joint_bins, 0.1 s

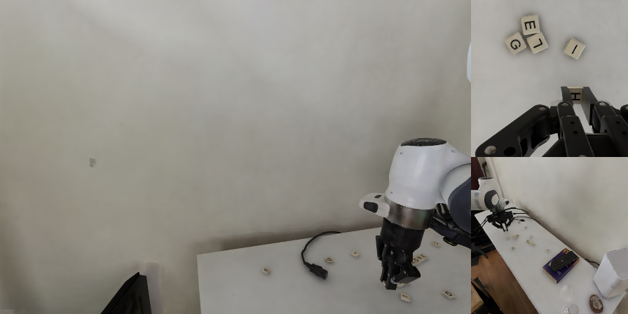R joints -2 36 0 -143 -40 181 -25, 405 46 46, 0 2 -100, -89 45 0, 18. Camera 129 547 494, 89 -34 -29, -36 -93 0

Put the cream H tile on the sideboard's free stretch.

130 129 130 130 128 127 129 0
